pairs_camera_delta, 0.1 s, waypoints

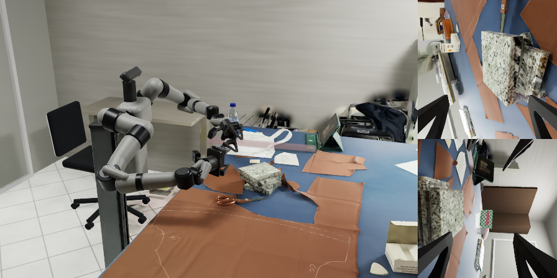R 74 74 1601, 65 -19 74, 6 -95 -29, 64. L 131 22 1770, 42 71 -56, -22 68 69, 80. Base. Camera 793, 0 -94 -34

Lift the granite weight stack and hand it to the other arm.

R: position x=+0 y=+0 z=+1 rotation rx=+0.9 ry=+0.1 rz=+0.4 grip=-1 | L: position x=+1 y=-1 z=+0 rotation rx=-0.3 ry=-0.9 rz=-0.1 grip=+1 | base forward=+8 left=-5 turn_left=+0.5
